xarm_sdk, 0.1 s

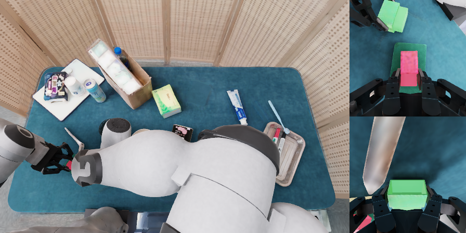R 208 264 25, -35 31 -88, -66 -75 0, 57. L 226 418 52, -22 -41 -88, -89 45 1, 27. Camera 151 -4 855, 36 0 -93, 4 -100 2
right.set_servo_cartesian([207.9, 263.8, 25.3, 180.0, 27.9, -41.1])
right.set_gripper_position(571)
left.set_servo_cartesian([225.7, 418.1, 51.6, 179.0, -27.9, -116.4])
left.set_gripper_position(268)

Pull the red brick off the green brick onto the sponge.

right.set_servo_cartesian([207.9, 265.9, 24.1, 180.0, 28.1, -41.3])
right.set_gripper_position(173)
left.set_servo_cartesian([225.5, 417.1, 54.8, 179.8, -27.8, -116.4])
left.set_gripper_position(0)
